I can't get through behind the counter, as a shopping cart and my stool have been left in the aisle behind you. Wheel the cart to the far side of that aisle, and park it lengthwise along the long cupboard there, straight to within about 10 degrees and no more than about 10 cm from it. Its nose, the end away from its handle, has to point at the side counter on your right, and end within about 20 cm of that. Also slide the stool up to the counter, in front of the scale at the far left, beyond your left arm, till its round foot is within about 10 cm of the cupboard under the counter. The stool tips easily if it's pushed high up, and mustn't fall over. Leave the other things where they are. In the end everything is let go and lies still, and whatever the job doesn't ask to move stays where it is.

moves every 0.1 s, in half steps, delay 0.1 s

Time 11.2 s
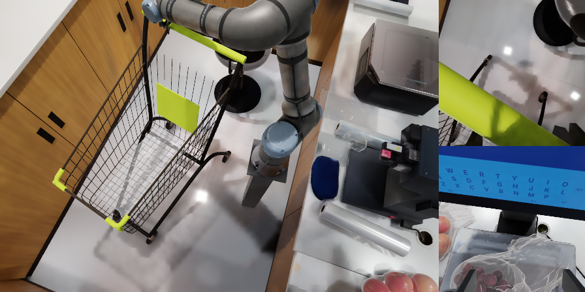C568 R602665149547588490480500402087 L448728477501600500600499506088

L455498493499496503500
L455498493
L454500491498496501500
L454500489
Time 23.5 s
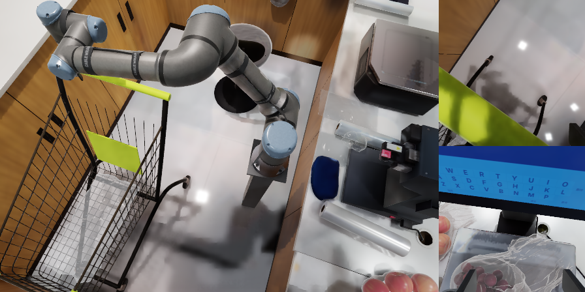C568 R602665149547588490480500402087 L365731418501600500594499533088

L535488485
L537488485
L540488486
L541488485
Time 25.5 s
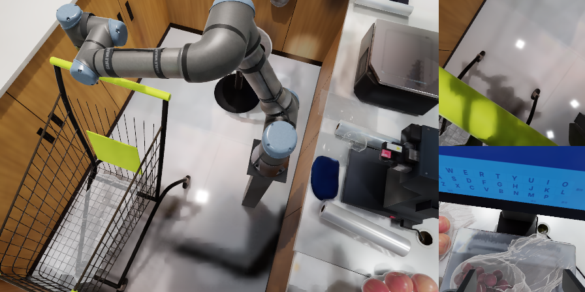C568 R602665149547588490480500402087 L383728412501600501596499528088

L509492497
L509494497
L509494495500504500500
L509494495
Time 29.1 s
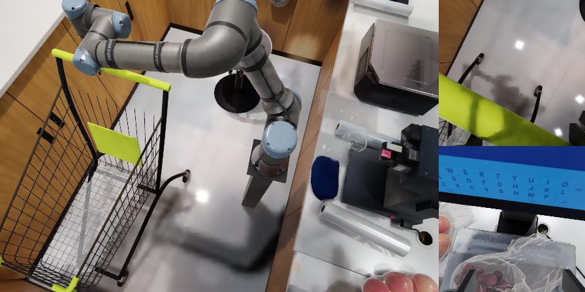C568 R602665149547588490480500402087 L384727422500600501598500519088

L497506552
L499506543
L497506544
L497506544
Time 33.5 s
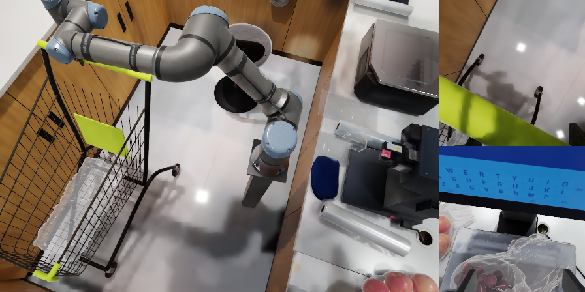C568 R602665149547588490480500402087 L364728433501600501598499519088

L475512473
L478510474
L479510476
L481510477
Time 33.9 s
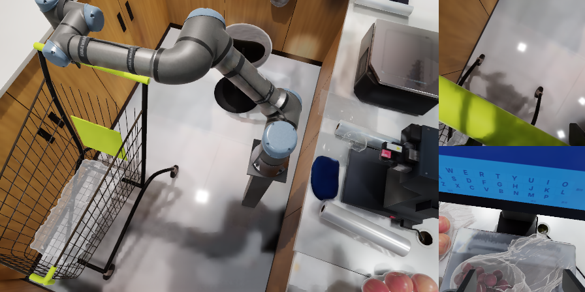C568 R602665149547588490480500402087 L361729430501600501598499519088

L482508479
L484508480
L485508482
L488510483
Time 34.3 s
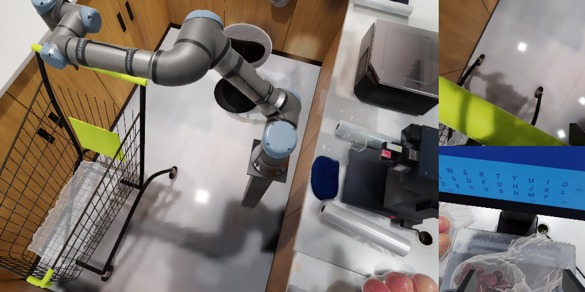C568 R602665149547588490480500402087 L359729428501600501598499519088

L488510485
L488510485
L489508487
L491508486
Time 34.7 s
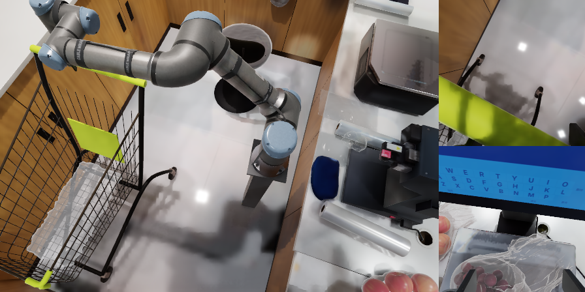C568 R602665149547588490480500402087 L358729427501600501598499519088

L491508486
L491508488
L491508488
L491508488
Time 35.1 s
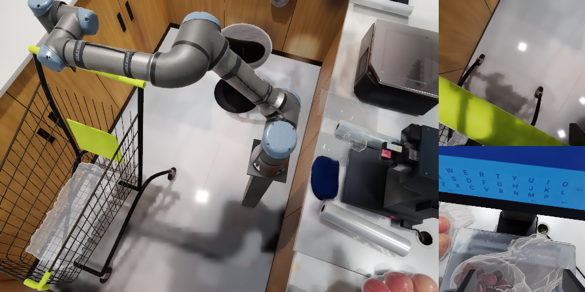C568 R602665149547588490480500402087 L357729426501600501598499519088

L491506488
L491506488
L491506488
L491506488
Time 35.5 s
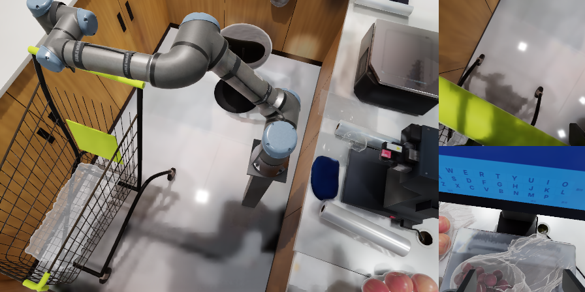C568 R602665149547588490480500402087 L356729425501600501598499519088

L491506488
L492508490
L493508492
L495508493
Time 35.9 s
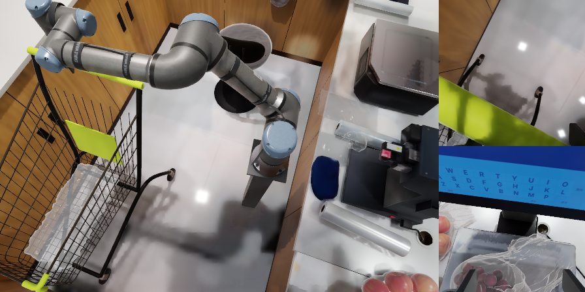C568 R602665149547588490480500402087 L356729425501600501598499519088

L496510495
L496512495
L500500500
hold
L502498499
L503500501
L503502501
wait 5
L501500502500488500500
L501496502500478500500
L501478502500462500500
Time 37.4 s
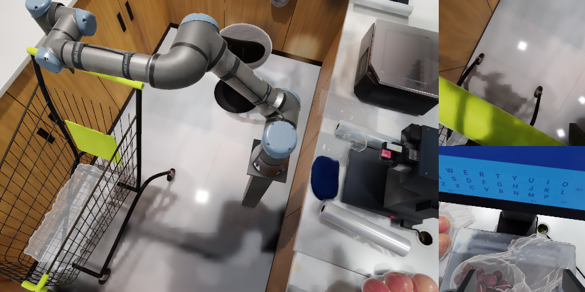C568 R602665149547588490480500402087 L356729425501600501598499520088

L500460500500450500500
L506426498500448500500
L512398493500448500500
L518408504505460507500
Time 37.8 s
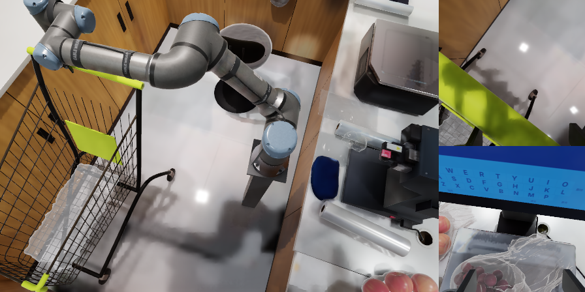C568 R602665149547588490480500402087 L356725425501600501593499537088

L522424513507472512500
L521446524509484518500
L522464530510490522500
L524472532510494522500
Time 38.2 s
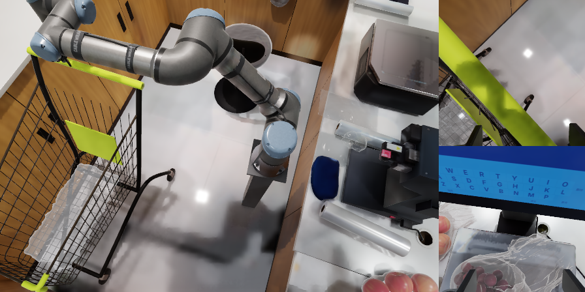C568 R602665149547588490480500402087 L358715426497600503587502550088

L528478530511496524500
L532480529511498524500
L534482528510498522500
L530484525509500520500
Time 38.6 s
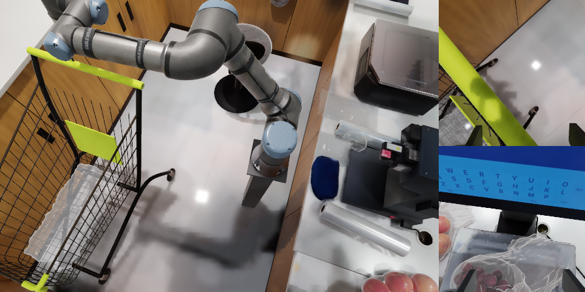C568 R602665149547588490480500402087 L362712430487599507585508552088

L532486523509500518500
L535488519509500518500
L538488518509500518500
L540488517509498518500
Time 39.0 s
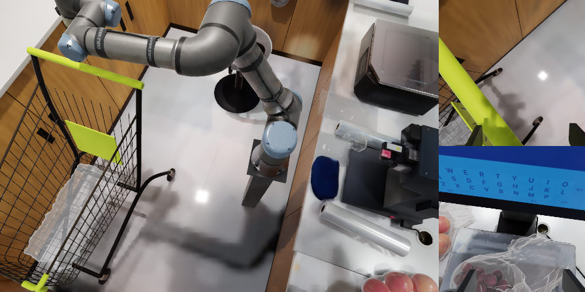C568 R602665149547588490480500402087 L366711433479597510584513552088

L542488517509498518500
L537488514508498516500
L539490514507500514500
L538490512509500514500
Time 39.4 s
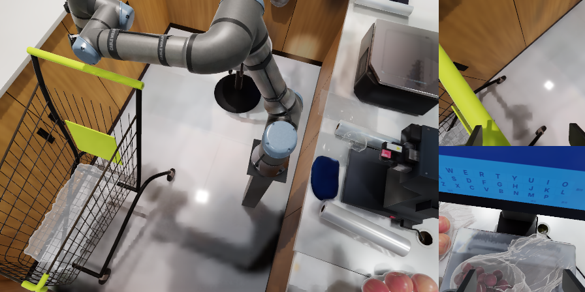C568 R602665149547588490480500402087 L371709435472595513583517553088

L542492510509500514500
L544492510509500514500
L544492510509500514500
L544492510507500514500
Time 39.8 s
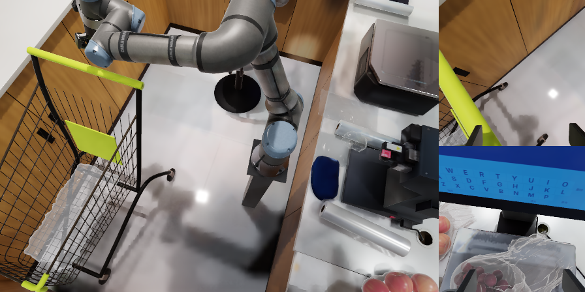C568 R602665149547588490480500402087 L375708436467593516582520554088

L541492508507500512500
L530494506505500509500
L527496505505500507500
L525496504505500507500
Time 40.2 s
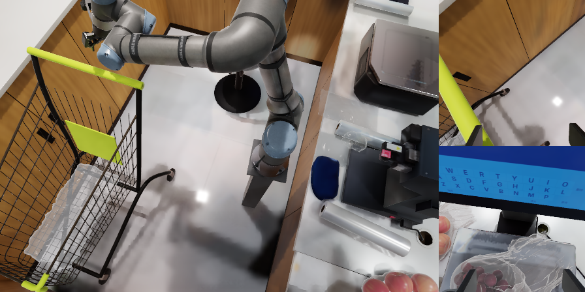C568 R602665149547588490480500402087 L381707437462590519581523555088

L525498504505500507500
L524498502505500507500
L524498502505500507500
L522498503505500507500
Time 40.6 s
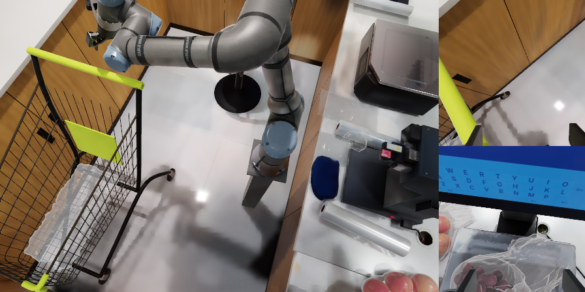C568 R602665149547588490480500402087 L384707438459589521580524555088

L520498501504500505500
L518498502
L517498500501500504500
L515498501
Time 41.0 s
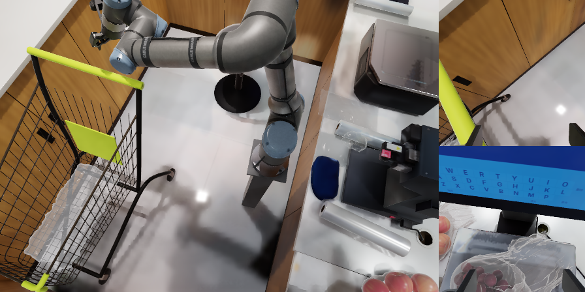C568 R602665149547588490480500402087 L386707438457588522580525555088

L513498502501500504500
L511498500
L511498500501500504500
L508498499
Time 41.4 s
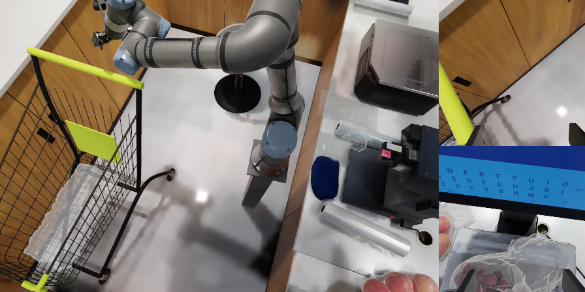C568 R602665149547588490480500402087 L388707438456587523579525555088

L508498499501500504500
L506498500
L506498500
L506498500503500503500
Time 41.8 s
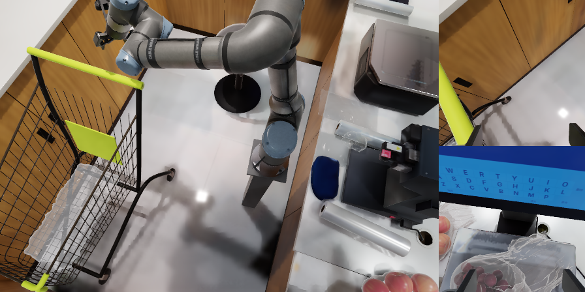C568 R602665149547588490480500402087 L389706438455586523579526555088

L506500500
L506500500
L506500500
L506500500
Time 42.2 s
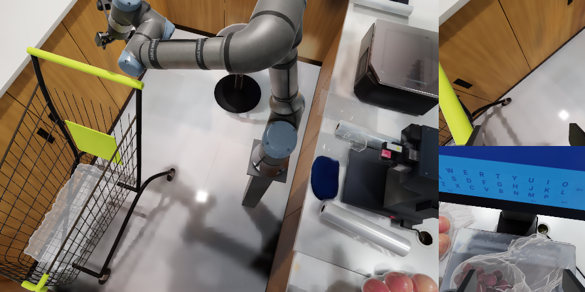C568 R602665149547588490480500402087 L390706438454586524579526556088

L506498500
L506498500501500502500
L504498501
hold
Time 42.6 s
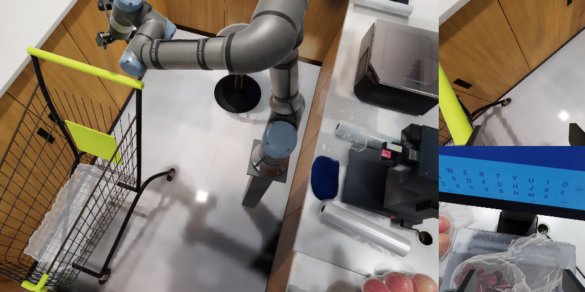C568 R602665149547588490480500402087 L391706438454585524579526556088

hold
hold
hold
L499508504
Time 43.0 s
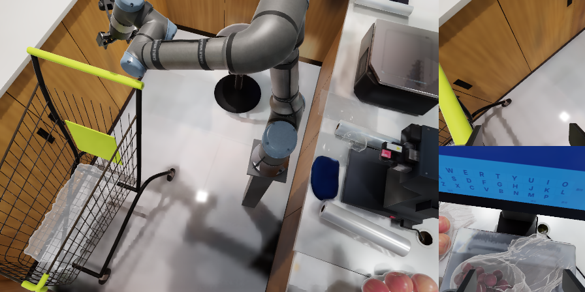C568 R602665149547588490480500402087 L392706439453585525579527556088

L506528523502502499500
L519562553504506499500
L536604587506510498500
L559646623508514497500
L589686653511518494500
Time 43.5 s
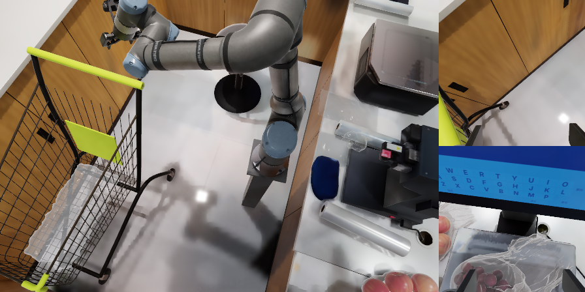C568 R602665149547588490480500402087 L393712444454585527580526555088

L577654625509516495500
L605678639509518495500
L638700648511522494500
L619664619509518495500
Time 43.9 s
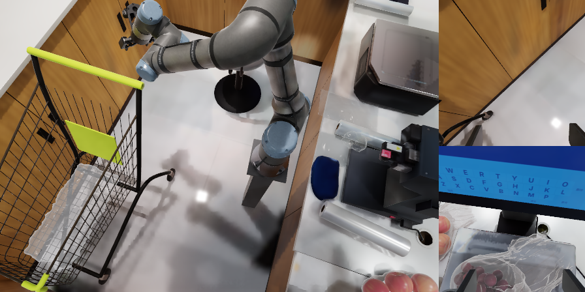C568 R602665149547588490480500402087 L403732461457584533584523550088

L657692630510522492500
L623642594506516494500
L667672604508520493500
L713696606509522490500
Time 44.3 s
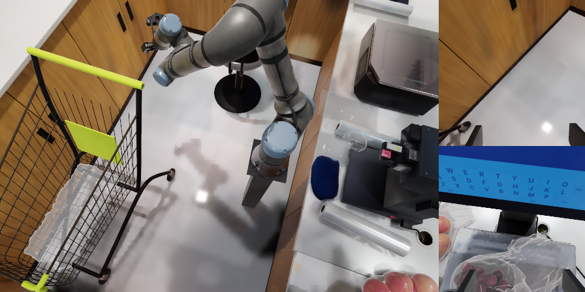C568 R602665149547588490480500402087 L420752476462584540588519544088

L681664584508518493500
L724682579509522490500
L670632552507516491500
L712650545509520490500
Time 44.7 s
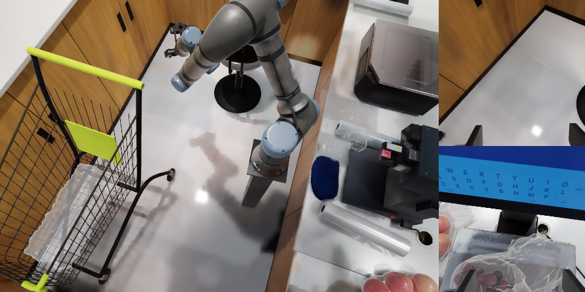C568 R602665149547588490480500402087 L443773487468583546592515537088

L748660534509524488500
L708630523507520491500
L737636508507522489500
L752632490507524489500
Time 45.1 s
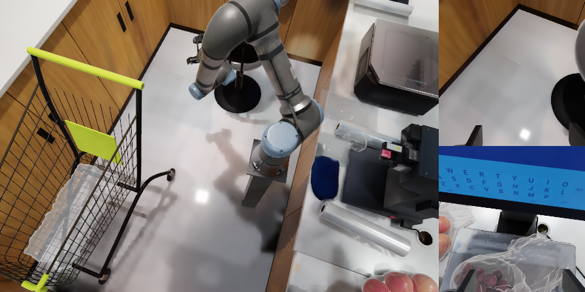C568 R602665149547588490480500402087 L469790492476582551595510529088

L701602487505518490500
L713600472505520490500
L711592460505520490500
L711586449505520490500
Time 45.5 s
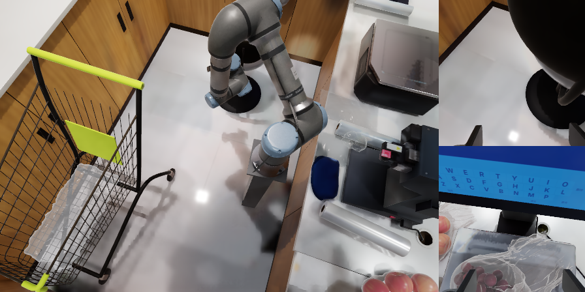C568 R602665149547588490480500402087 L495804491483582555598506521088

L699574445505520490500
L668560448503516490500
L625542457502512493500
L583528470501508496500
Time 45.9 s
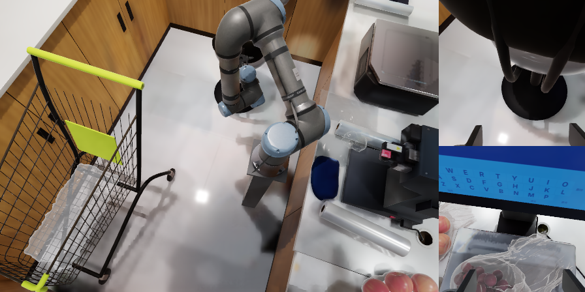C568 R602665149547588490480500402087 L519813485491581558599501513088

L548518480
L526512489
L512508493
L507506495
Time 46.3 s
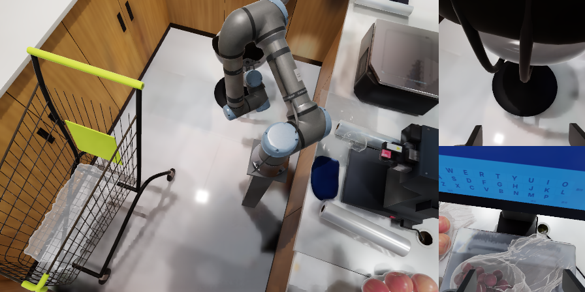C568 R602665149547588490480500402087 L526815482493581558599500511088

L503504497
L502504499
hold
hold
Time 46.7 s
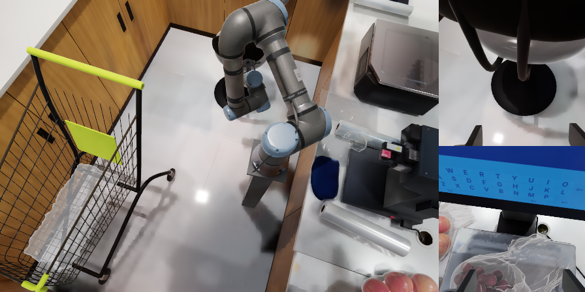C568 R602665149547588490480500402087 L527815482494581558599500511088

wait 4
L495502510506498500500
L493506522513494502500
L488510532520492503500
L486512539523490505500
L488512536523490505500
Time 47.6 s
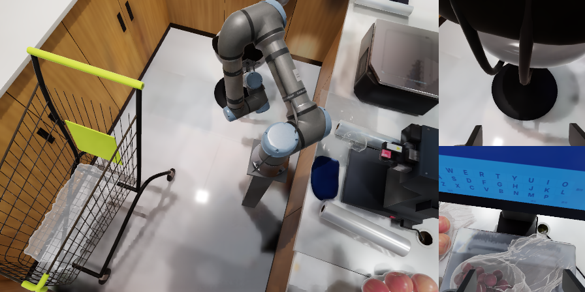C568 R602665149547588490480500402087 L526816484493579560599500512088

L486512539523490505500
L486514539523490505500
L485514541523490505500
L484514544524490506500
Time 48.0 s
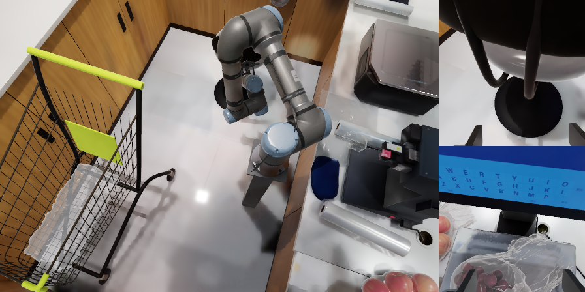C568 R602665149547588490480500402087 L524818489488572568599500516088

L483514542524490506500
L484514544524490506500
L484514544525490506500
L484514544525488506500
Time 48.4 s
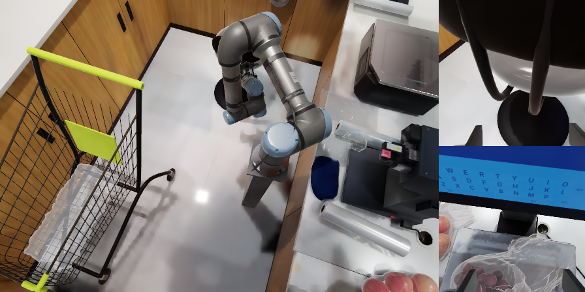C568 R602665149547588490480500402087 L522820494484565574598501521088

L484516544527488505500
L488512536523490505500
L488512536523490505500
L488512536524490506500
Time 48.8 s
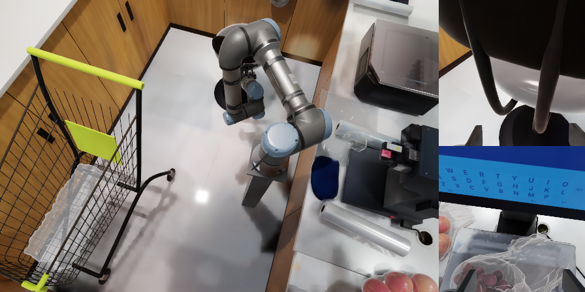C568 R602665149547588490480500402087 L520822500479556580597501525088

L486512537525488506500
L486512537521490505500
L487512534518492504500
L484510527511494502500
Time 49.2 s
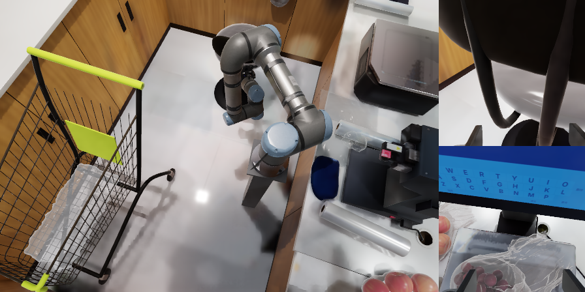C568 R602665149547588490480500402087 L519823504474548584596500529088

L480506520507496502500
L479504512
L478502504
L478502497500502500500
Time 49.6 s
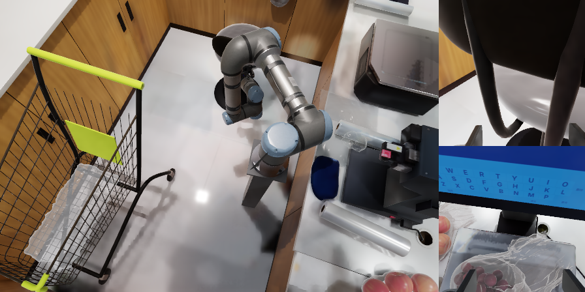C568 R602665149547588490480500402087 L517824507472545585595500531088

L479500495500504500500
L476500494500508500500
L476500492500512500500
L471500489500514500500
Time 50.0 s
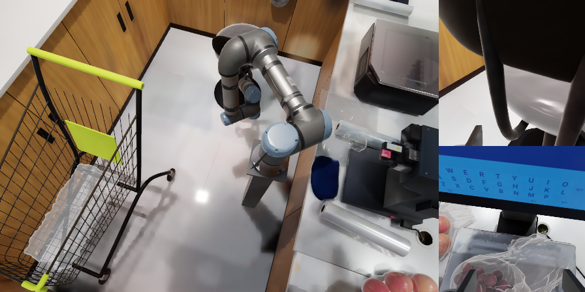C568 R602665149547588490480500402087 L514824507474544586596500529088

L468500488500518500500
L463500486498520501500
L460500485498522501500
L466502487497518499500
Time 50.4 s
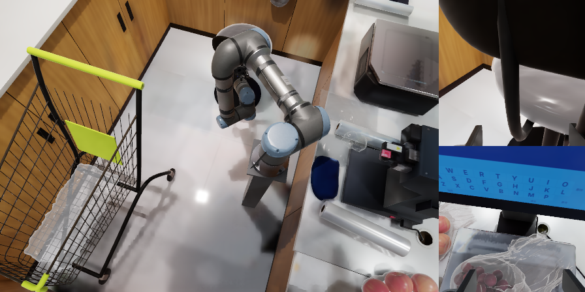C568 R602665149547588490480500402087 L511824506480545587597500523088

L464498488497520499500
L461496491498520501500
L465496491498518501500
L463496492500518500500
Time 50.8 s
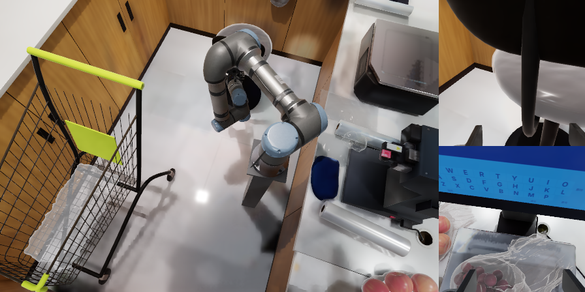C568 R602665149547588490480500402087 L507825504487546588599500515088

L465496491500518500500
L466496493500516500500
L466496495500516500500
L466494495498516501500
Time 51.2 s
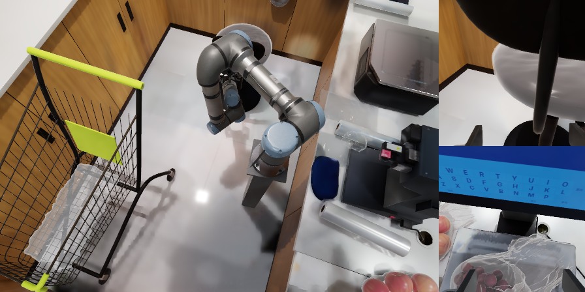C568 R602665149547588490480500402087 L503825503494546588600499507088

L469494496498516501500
L471494498498514501500
L473494497500512500500
L476496498500512500500
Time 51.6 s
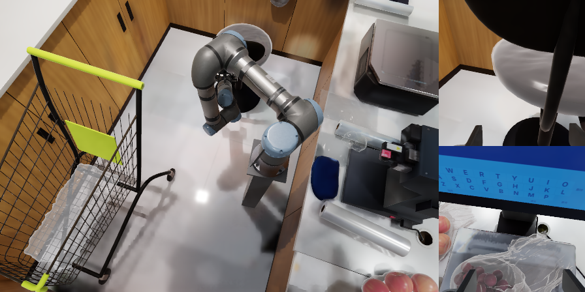C568 R602665149547588490480500402087 L499825503500547588600499500088

L478496497500510500500
L478496499500510500500
L480496499501508502500
L480496499501508502500
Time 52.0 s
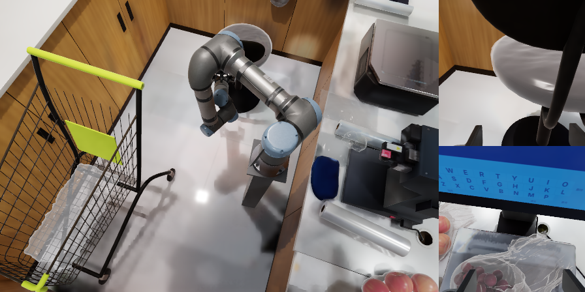C568 R602665149547588490480500402087 L497825502504547588600499495088

L483494500501506502500
L485494499
L487494500500506500500
L487496500
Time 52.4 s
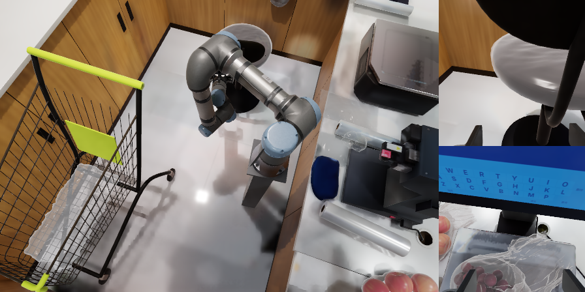C568 R602665149547588490480500402087 L495825502507547588600499493088

L487496500
L487496500500504500500
L487496500501504502500
L487496500
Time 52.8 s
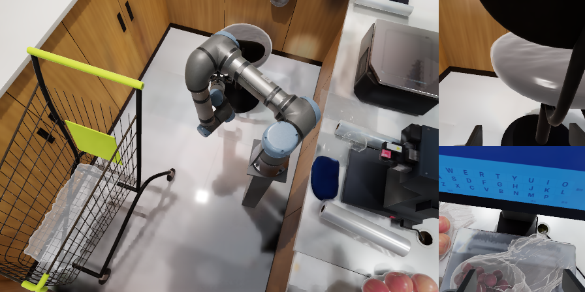C568 R602665149547588490480500402087 L494825502508548588600499491088

L489496500501504502500
L489496500500504500500
L489494500500506500500
L487494500
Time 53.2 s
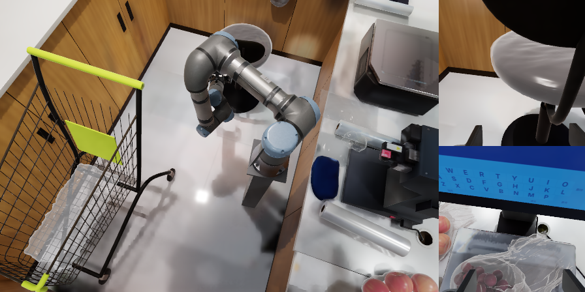C568 R602665149547588490480500402087 L493825502510548587599499489088

L487494500
L489496500
L492496501
L494496500
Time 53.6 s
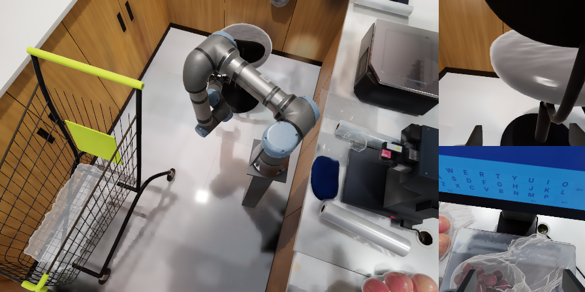C568 R602665149547588490480500402087 L492825502512548587599499487088

L494496500
L496496501
L496496501
L498496501
hold
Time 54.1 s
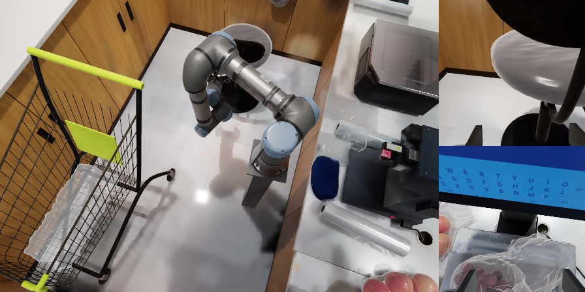C568 R602665149547588490480500402087 L492824502512548587599499487088

hold
hold
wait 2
L494468483492492490500
L484436467486484479500
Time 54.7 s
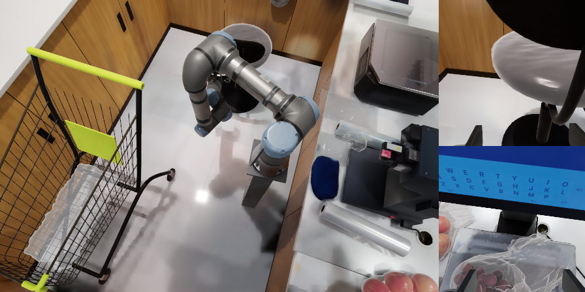C568 R602665149547588490480500402087 L492824502512547587599499487088

L478408457480476469500
L475388449476470462500
L478378451472468459500
L481374454472466457500
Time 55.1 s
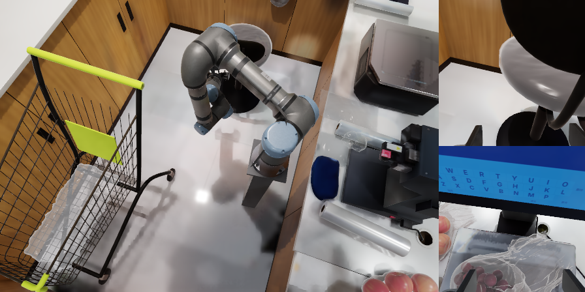C568 R602665149547588490480500402087 L490816499510551585599490494088

L486374460470464458500
L490374465471464460500
L494378472469462460500
L496380478467462463500
